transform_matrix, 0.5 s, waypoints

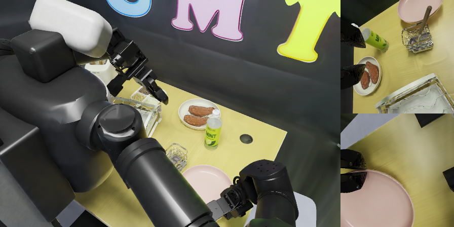R 200 -417 73, 11 21 -97, 45 86 23, 3. L 381 -51 266, 30 -36 -88, 33 91 -25, 32. Camera -232 -490 924, 60 40 -69, 55 -84 0
right matrix: -0.888 0.448 0.107 0.200 0.461 0.863 0.206 -0.417 0.000 0.232 -0.973 0.073; gripper: 0.003
left matrix: -0.893 0.333 0.304 0.381 0.217 0.908 -0.359 -0.051 -0.395 -0.255 -0.883 0.266; gripper: 0.032

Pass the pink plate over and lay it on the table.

right matrix: -0.892 0.440 0.107 0.187 0.452 0.865 0.219 -0.393 0.004 0.243 -0.970 0.035; gripper: 0.000
left matrix: -0.893 0.333 0.302 0.381 0.218 0.908 -0.357 -0.050 -0.393 -0.253 -0.884 0.266; gripper: 0.033
